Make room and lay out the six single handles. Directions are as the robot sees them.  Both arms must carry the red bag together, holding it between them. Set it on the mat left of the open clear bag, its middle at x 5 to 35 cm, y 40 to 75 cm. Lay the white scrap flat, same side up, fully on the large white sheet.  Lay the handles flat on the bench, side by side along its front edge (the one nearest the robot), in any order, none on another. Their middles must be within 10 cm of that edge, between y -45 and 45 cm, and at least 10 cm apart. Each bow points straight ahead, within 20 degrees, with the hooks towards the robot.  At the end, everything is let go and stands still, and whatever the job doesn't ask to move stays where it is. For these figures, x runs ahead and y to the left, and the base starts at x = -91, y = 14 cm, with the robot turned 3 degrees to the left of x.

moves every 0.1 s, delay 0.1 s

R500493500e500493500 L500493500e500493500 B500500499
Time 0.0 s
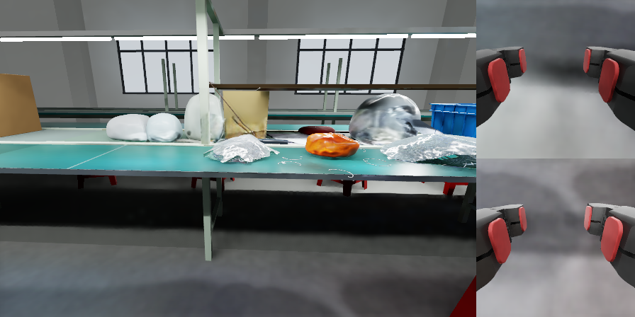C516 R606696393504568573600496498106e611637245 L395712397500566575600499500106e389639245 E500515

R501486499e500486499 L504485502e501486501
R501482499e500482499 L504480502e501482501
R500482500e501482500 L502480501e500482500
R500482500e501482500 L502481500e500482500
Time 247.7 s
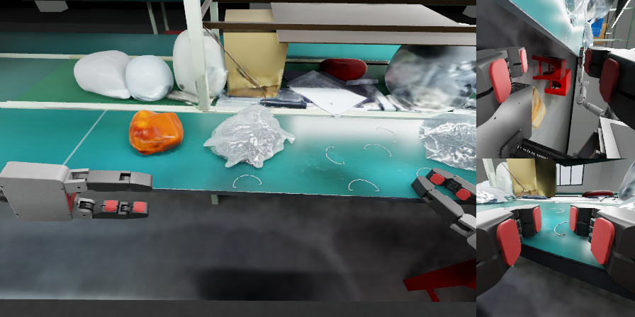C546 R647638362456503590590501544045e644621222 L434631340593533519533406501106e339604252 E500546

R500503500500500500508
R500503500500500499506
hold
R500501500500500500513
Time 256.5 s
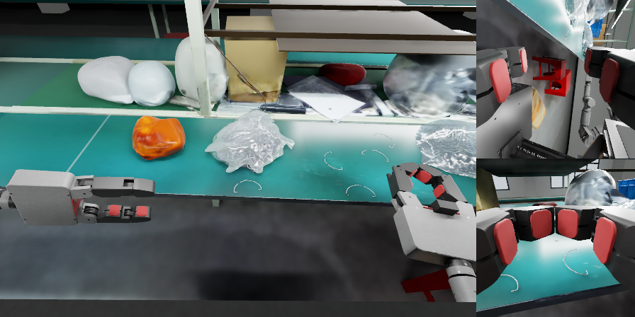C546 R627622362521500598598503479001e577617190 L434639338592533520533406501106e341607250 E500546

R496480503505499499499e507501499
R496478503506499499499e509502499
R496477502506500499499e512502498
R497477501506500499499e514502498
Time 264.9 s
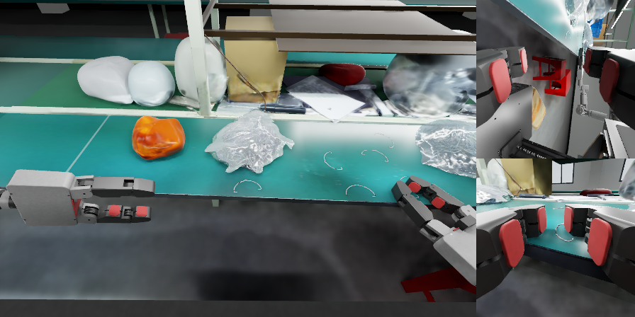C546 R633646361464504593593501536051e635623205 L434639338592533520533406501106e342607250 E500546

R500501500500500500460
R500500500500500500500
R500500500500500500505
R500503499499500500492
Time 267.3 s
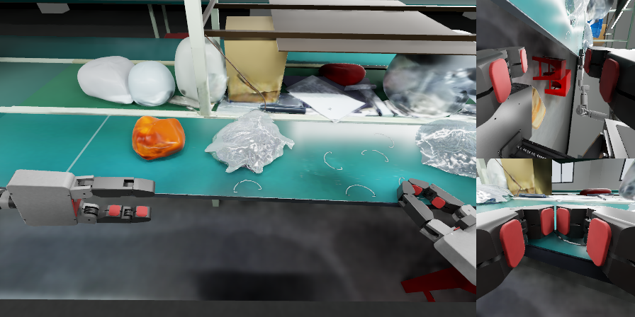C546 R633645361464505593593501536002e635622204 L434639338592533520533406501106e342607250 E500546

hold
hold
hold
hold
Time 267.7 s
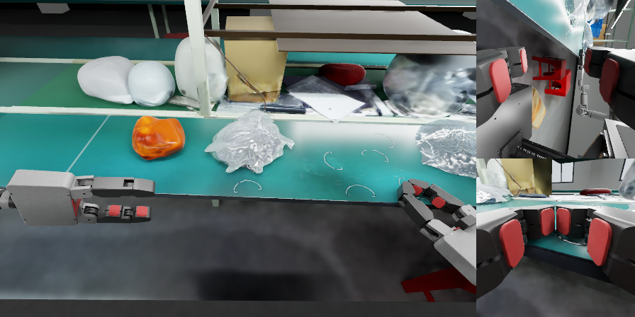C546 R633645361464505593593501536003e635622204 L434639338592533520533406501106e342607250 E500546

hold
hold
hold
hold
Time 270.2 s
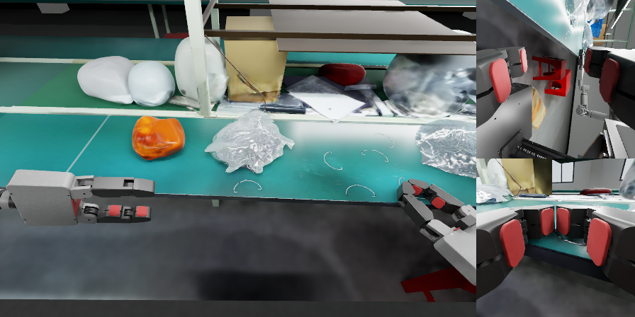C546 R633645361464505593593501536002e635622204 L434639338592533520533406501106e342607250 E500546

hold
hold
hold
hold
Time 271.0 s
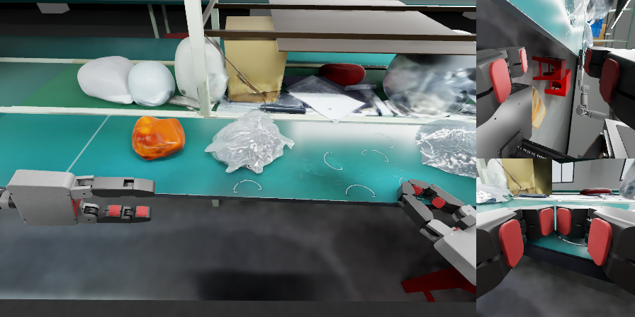C546 R633645361464505593593501536010e635622204 L434639338592533520533406501106e342607250 E500546

hold
hold
hold
hold
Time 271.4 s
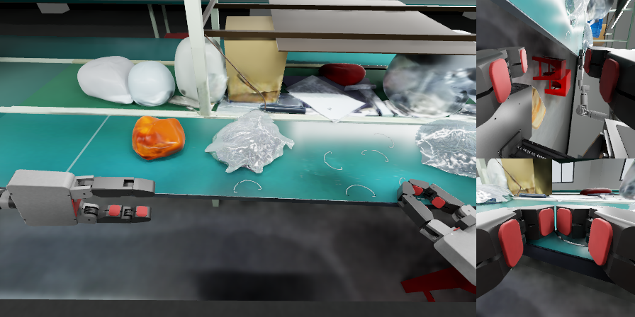C546 R633645361464505593593501536003e635622204 L434639338592533520533406501106e342607250 E500546

hold
hold
hold
hold
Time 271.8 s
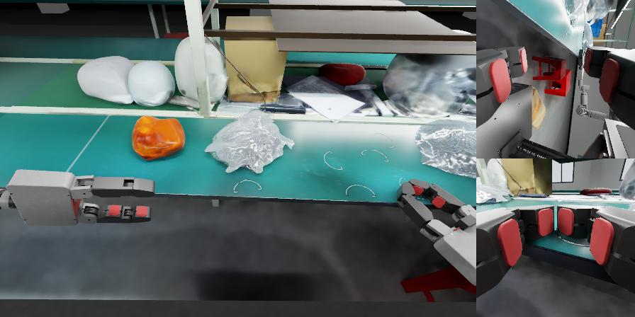C546 R633645361464505593593501536003e635622204 L434639338592533520533406501106e342607250 E500546

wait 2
R500500500500500500496
R500501500
R500502500
hold
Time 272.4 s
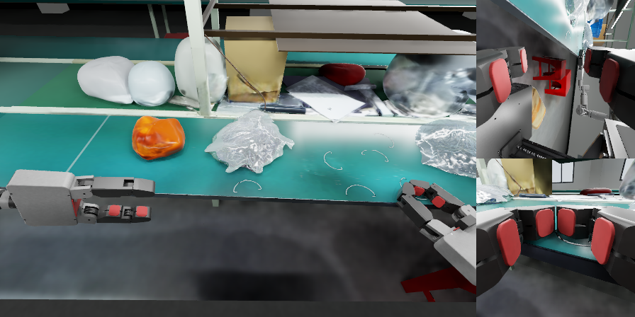C546 R633646361464505593593502536002e635622205 L434639338592533520533406501106e342607250 E500546

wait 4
R500499500
hold
R500498500
R500498500
R500500500
R500501500
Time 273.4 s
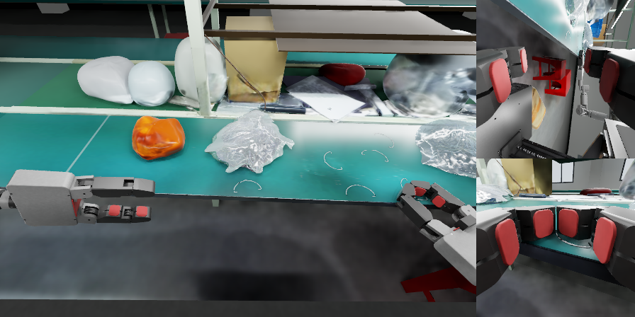C546 R633646361464505593593501536002e635622205 L434639338592533520533406501106e342607250 E500546

R500502500
R500503500
hold
hold
R500497500
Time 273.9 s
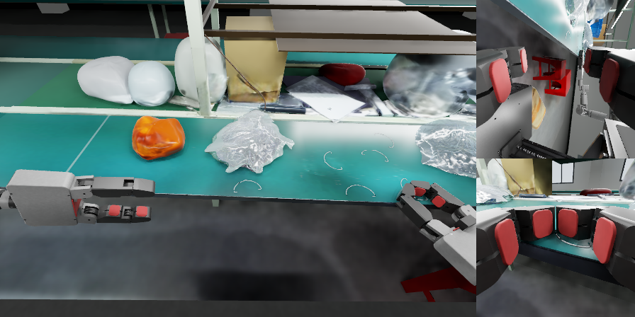C546 R633646361464504593593501536002e636622205 L434639338592533520533406501106e342607250 E500546

R500493500
R500492499
R500492499
R500495500
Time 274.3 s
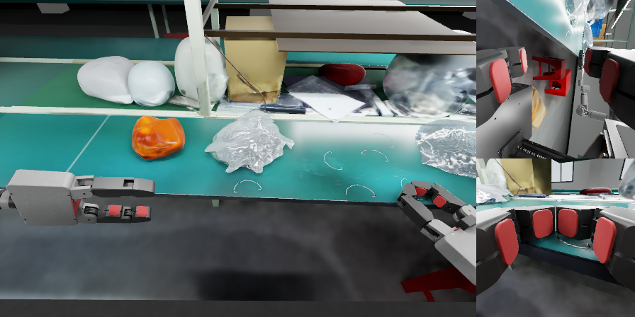C546 R633645361464505593593502536002e636622204 L434639338592533520533406501106e342607250 E500546

R500498500
hold
hold
R501496499500499500540
R501493498500497500540
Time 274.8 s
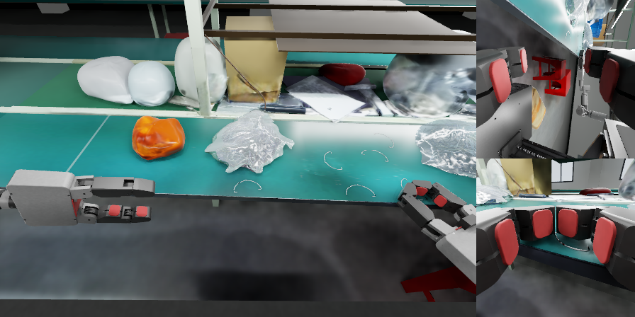C546 R633644361464506593593501536008e638621205 L434639338592533520533406501106e342607250 E500546

R503495496500492500540
R504497494500487500540
R504497493501485500540
R505496494501485500531
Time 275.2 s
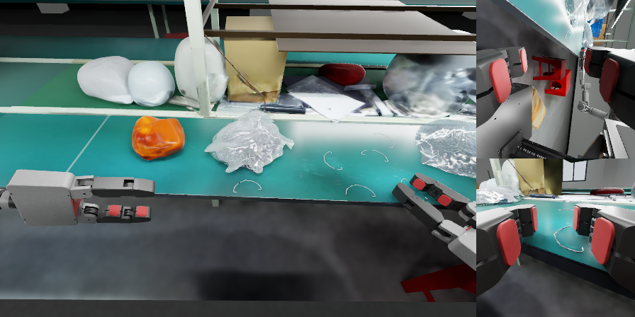C546 R635643358449505586586502551088e648617216 L434639338592533520533406501106e342607250 E500546

R505496493501485500525
R505496493501486500509
R505497495500486499500
R503495497501491500500
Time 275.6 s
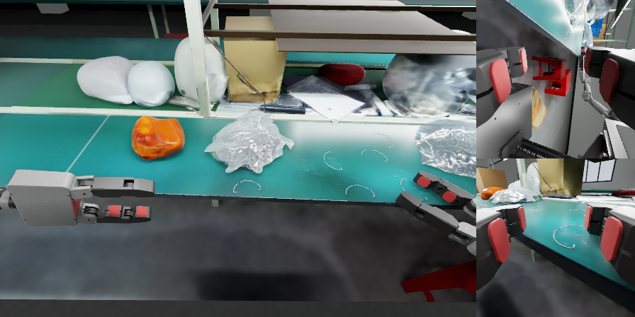C546 R636644355432506573574502568106e660609238 L434639339592533520533406501106e341608250 E500546

R503491496501491500500
R502496496501491500500e515486530
R503499497501493500500
R501502499501496501500
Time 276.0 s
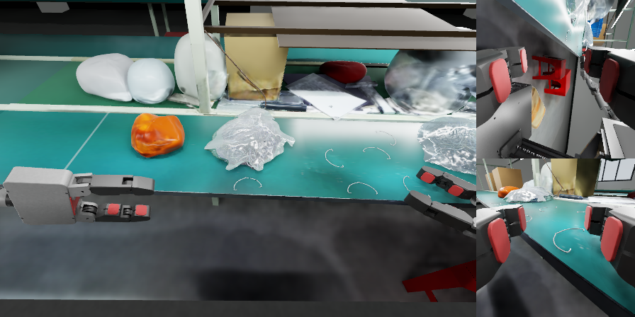C546 R640636356426506567567500574106e671595256 L438634340593533519533406501106e344605252 E500546

R501502500 L500498499
Re499498499 L501495499e501496501
Re499494498 L501492499e502492502
Re496496498 L500492500e503493502
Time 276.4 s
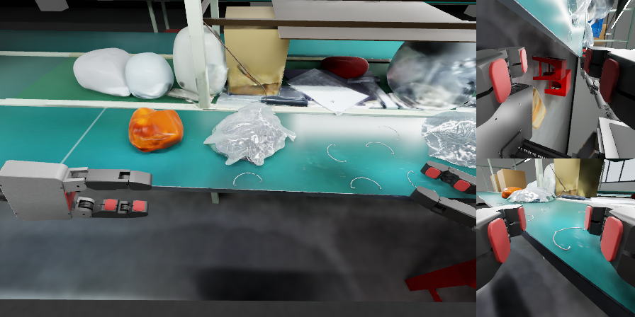C546 R638632356425504566566500575106e669594256 L436631342593533519533406501106e340605255 E500546

Re495495499 L500494499e503493502
R501493502e496493500 L500496500e503493502
R502491503e496492500 L500497500e504494502
R501494502e496493500 Le504495502
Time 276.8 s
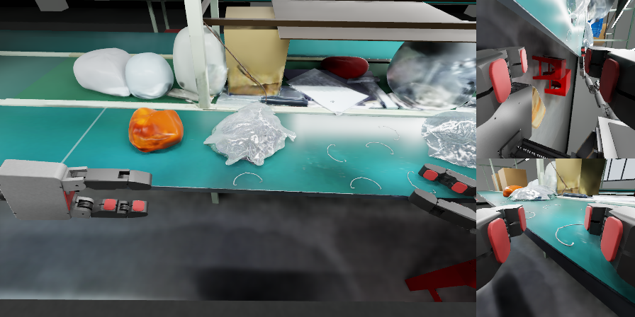C546 R638633356425505566566501575106e669594256 L436630342593533518533406501106e339605255 E500546

R501497501e495494500 Le504495502
R501497501e495494500 Le504495502
R500499500e495495500 Le505495502
Re495495500 Le505495502
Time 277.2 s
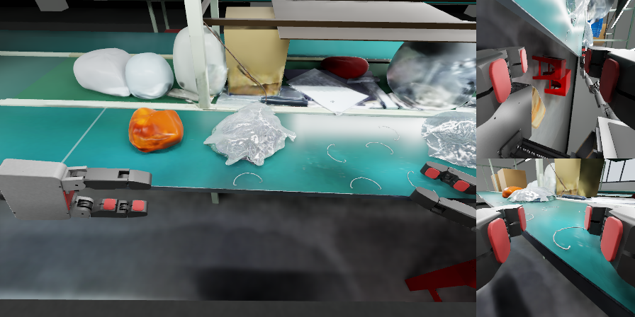C546 R638632356425504566566500575106e669594256 L436630342593533518533406501106e339604255 E500546

Re495494501 Le504495502
Re495494501 Le504495502
Re495495501 Le504495502
Re495495501 Le504496502
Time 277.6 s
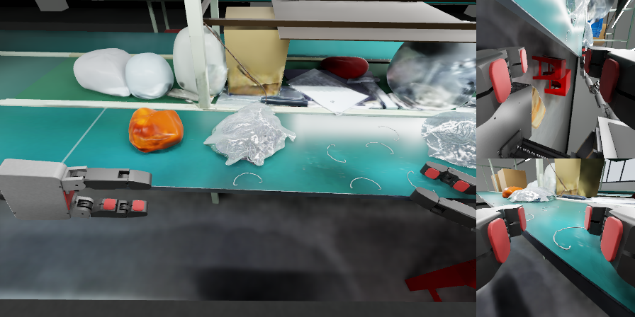C546 R638633356425504566566501575106e669594256 L436630342593533518533406501106e339604255 E500546

Re495494501 Le504496502
Re495495501 Le504495502
Re495495501 Le504495502
Re495495501 Le504496502
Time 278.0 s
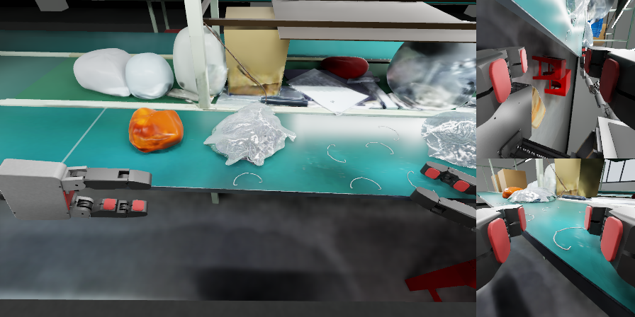C546 R638632356425504566566501575106e669594256 L436630342593533518533406501106e339604255 E500546

Re495494501 Le504496502
Re495495501 Le504495502
Re495495500 Le504495502
Re495495501 Le504496502
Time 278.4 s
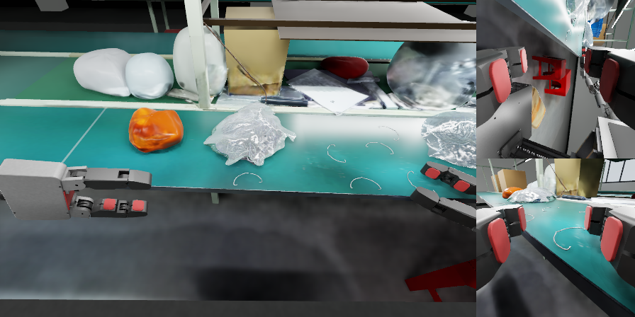C546 R638633356425504566566501575106e669594256 L436630342593533518533406501106e339604255 E500546

Re495495501 Le504496502
Re495495501 Le504495502
Re495495501 Le504495502
Re495494501 Le504496502
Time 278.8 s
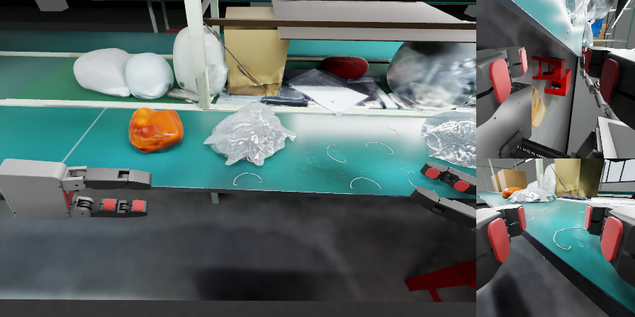C546 R638632356425504566566501575106e669594256 L436630342593533518533406501106e339604255 E500546

Re495494501 Le504496502
Re495495501 Le504495502
Re495495500 Le504495502
Re495495501 Le504496502
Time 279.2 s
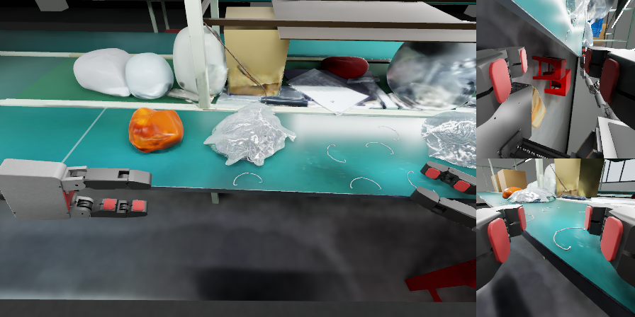C546 R638633356425504566566501575106e669594256 L436630342593533518533406501106e339604255 E500546

Re495495501 Le505496502
Re495495501 Le504496502
Re495495501 Le504495502
Re495495501 Le504495502
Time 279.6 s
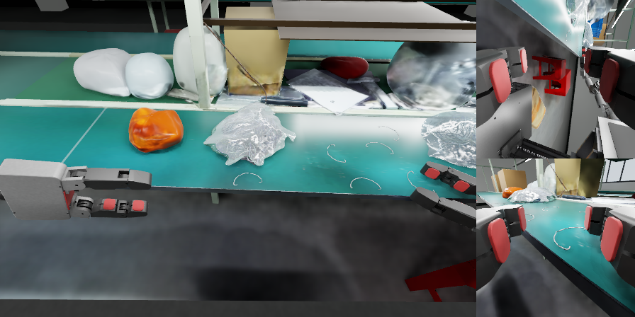C546 R638633356425504566566501575106e669594256 L436630342593533518533406501106e339604255 E500546

Re495495501 Le504495502
Re495494501 Le504496502
R502500501e499501501
R506502501499501500500e498503500
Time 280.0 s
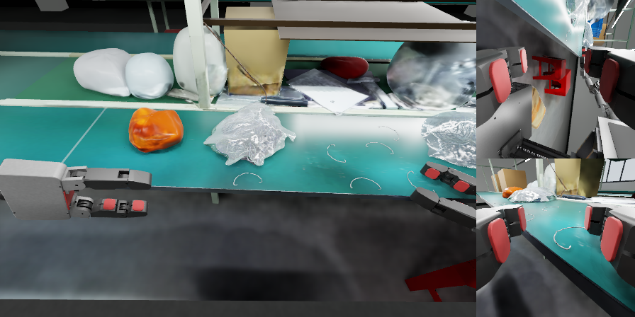C546 R638633356425504566566501575106e669594256 L436630342593533518533406501106e339604255 E500546

R510504502498503500500e498503498
R514504502498504499500e498504496
R513503502499504499500e497506495
R509501502500503499500e496507494
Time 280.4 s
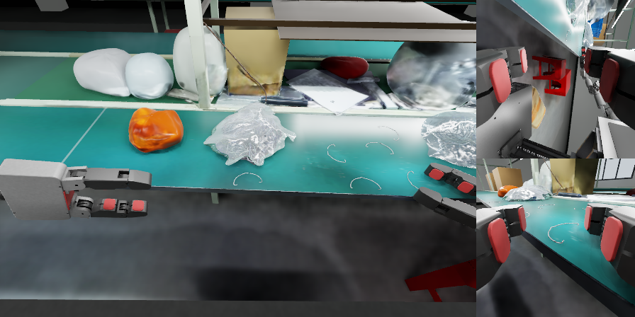C546 R643634356428506569569502572106e668597255 L436630342593533518533406501106e339604255 E500546

R502498502e496507493
R495495501500499499500e496506492
R487493500500498500500e496506489
R481491500501497501500e497505487
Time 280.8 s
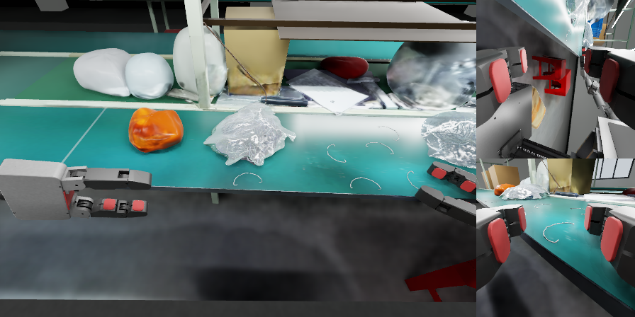C546 R643633357428507569570501572106e666599254 L436630342593533518533406501106e339604255 E500546

R477490499502496502500e497505491
R480492499501496502500e498505494
R488495499e499503495
R495497499e500502496
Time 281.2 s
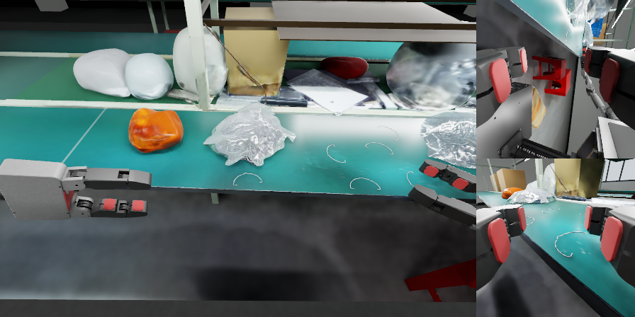C546 R636630357425505566566501575106e665601251 L435630342593533518533406501106e339604255 E500546

hold
hold
hold
hold
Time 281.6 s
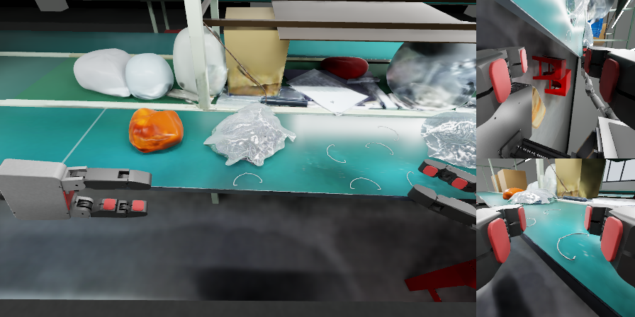C546 R636630356425505566566501575106e664603249 L436630342593533518533406501106e340604255 E500546

R495500501 B500495500
R491500500 B500491500
R489500499 B500486500
R489500500 B500483500
R488500500 B500481500
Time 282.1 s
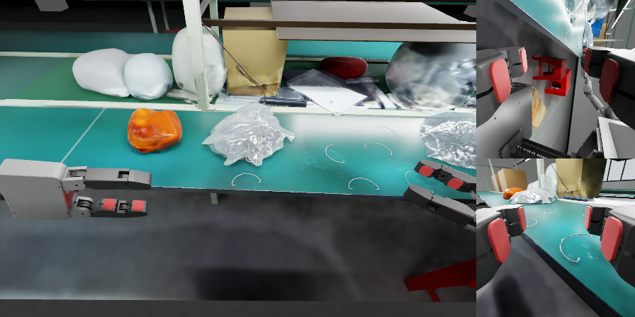C546 R632632355425505566566501575106e663608245 L436632339593533519533406501106e340606252 E500546

R488500500 B500481500
R488500500 B500481500
R489500500 B500481500
R489500499 B500481500
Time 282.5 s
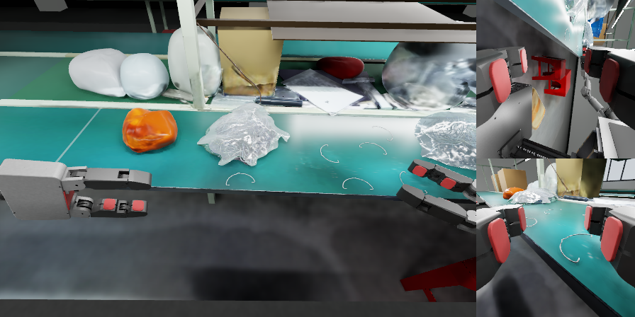C546 R627629356425505566566501575106e660608241 L436628341593533519533406501106e340602254 E500546

R489500499 B500481500
R488500500 B500481500
R488499500 B500481500
R489499500 B500481500
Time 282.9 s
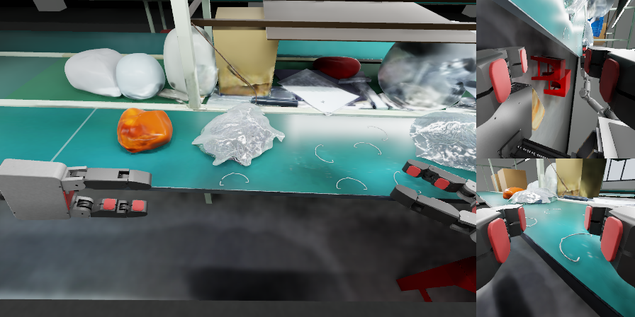C546 R622631355425505566566501575106e658613237 L436630340593533519533406501106e340605252 E500546

R489500500 B500481500
R489500500 B500481500
R493500500 B500486500
R498500500 B500491500
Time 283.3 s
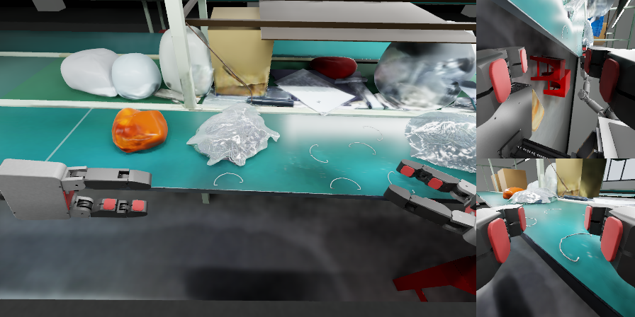C546 R619631354425505566567501575106e654615233 L436630340593533518533406501106e339605253 E500546

B500495500
hold
hold
hold
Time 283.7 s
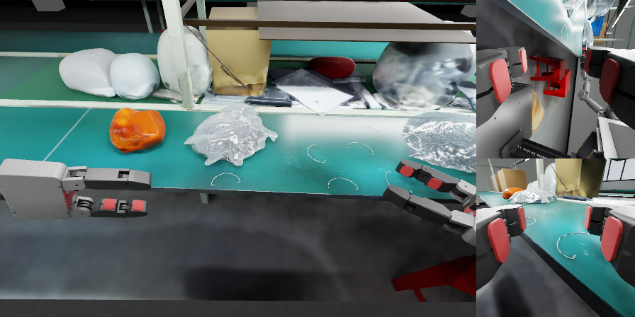C546 R616631356425505566566501575106e654615235 L434630340593533519533406501106e338605253 E500546

hold
R503503498
R506507497501499501500
R508511496
R508512497
R505510498
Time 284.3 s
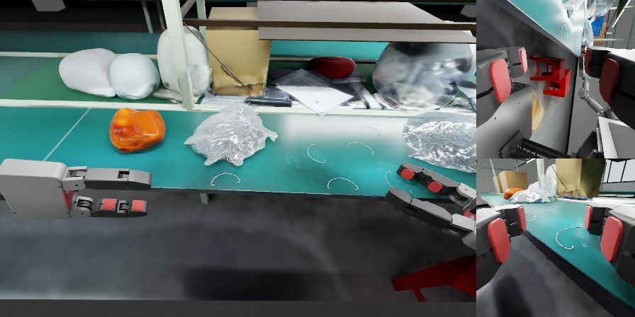C546 R619635354424504565565502576106e654614238 L434630340593533519533406501106e338605253 E500546

R501506500
R500504500
R500503500
R500502500
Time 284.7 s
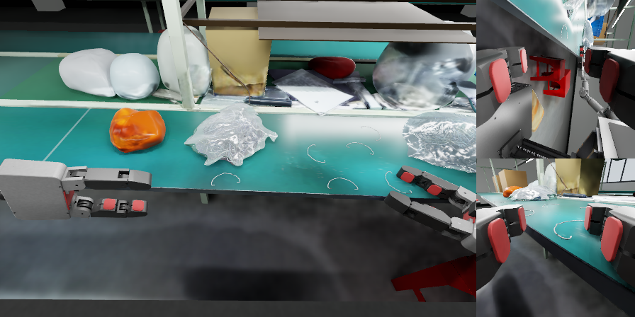C546 R620637354424504565566501576106e655614240 L434630340593533519533406501106e338605253 E500546

hold
hold
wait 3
R500499500500499500460
R500498500500499500460
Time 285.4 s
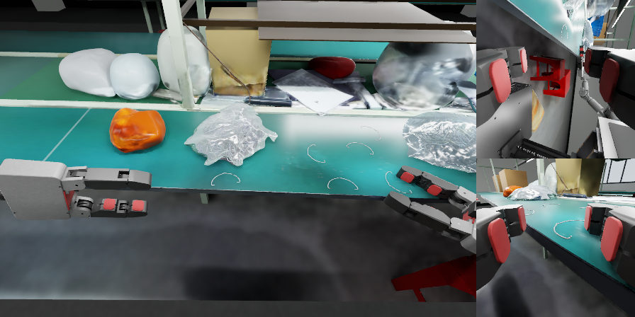C546 R619636354425503566566501575040e655614240 L434630340593533519533406501106e338605253 E500546

R500500500500500500500 B500500500
R500500500500500500500
R500501499500500500515
hold
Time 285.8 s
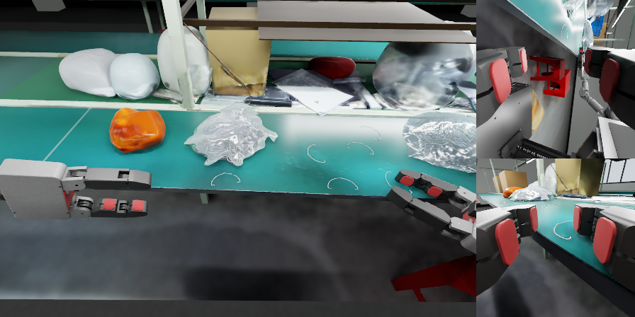C546 R619637355424503565565501576071e655614240 L434630340593533519533406501106e338605253 E500546

hold
R500499500500500500516
hold
R500499500500500500513
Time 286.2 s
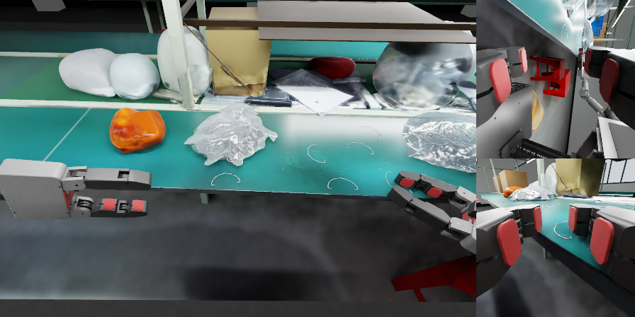C546 R619637354424503565565501576075e655614240 L434630340593533519533406501106e338605253 E500546

hold
hold
R500500500500500500516
hold
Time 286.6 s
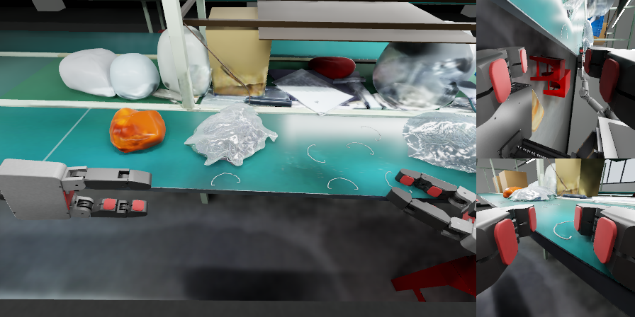C546 R619637355424503565566501576058e655614240 L434630340593533519533406501106e338605253 E500546

R500499500500500500510
hold
hold
R500500500500500500519
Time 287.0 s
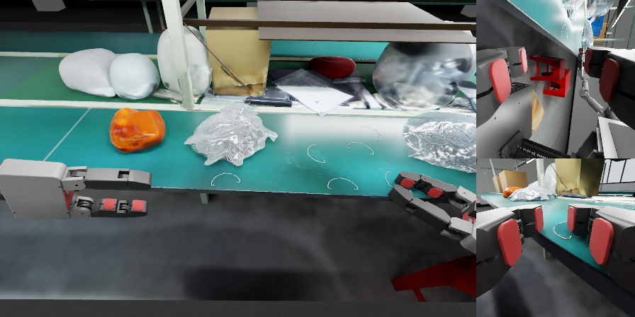C546 R619637355424503565566501576075e655614240 L434630340593533519533406501106e338605253 E500546

hold
R500499500500500500508
hold
hold
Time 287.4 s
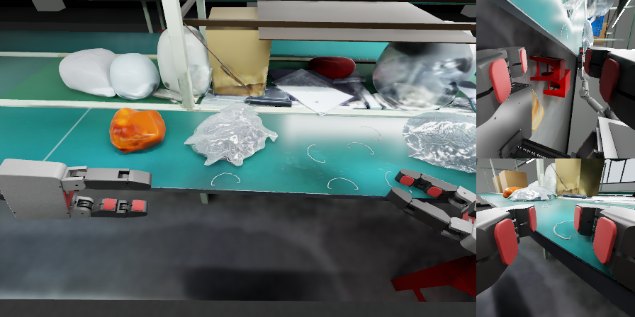C546 R619637355424503565566501576050e655614240 L434630340593533519533406501106e338605253 E500546

R500500500500500500514
hold
R500499500500500500511
hold
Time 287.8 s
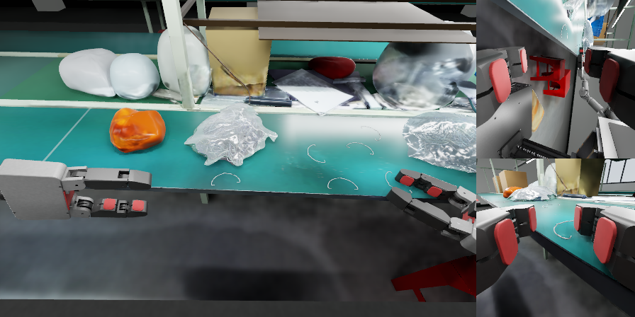C546 R619637355424503565566501576074e655614240 L434630340593533519533406501106e338605253 E500546

hold
R500500500500500500518
hold
R500499500500500500508
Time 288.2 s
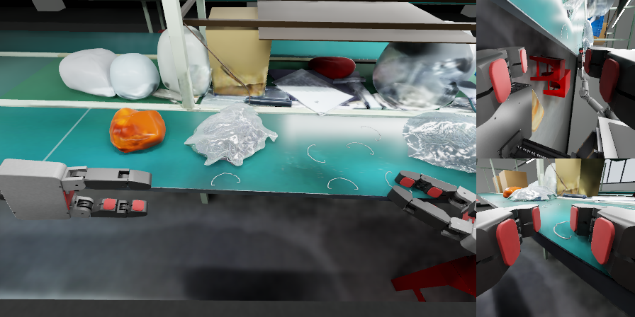C546 R619637355424503565566501576072e655614240 L434630340593533519533406501106e338605253 E500546

hold
hold
R500500500500500500515
hold
